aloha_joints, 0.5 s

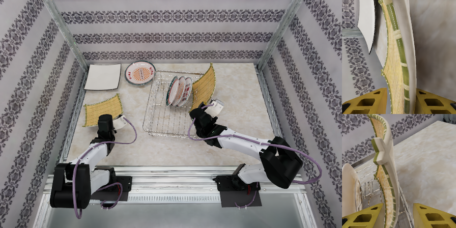R joints 44 77 38 6 55 51, 332 -169 172, 91 -25 -32, -36 -86 -36, 27. L joints 0 64 17 13 -20 70, 306 350 83, 78 32 -53, -45 -29 -84, 23. Camera -159 6 956, 50 1 -87, 0 -100 -1
[-0.001, 1.124, 0.288, 0.230, -0.357, 1.230, 0.25, 0.768, 1.352, 0.668, 0.100, 0.968, 0.887, 0.29]

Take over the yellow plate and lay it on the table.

[-0.069, 1.272, 0.126, 0.470, -0.401, 1.198, 0.29, 0.671, 1.476, 0.691, 0.281, 0.881, 0.788, 0.28]
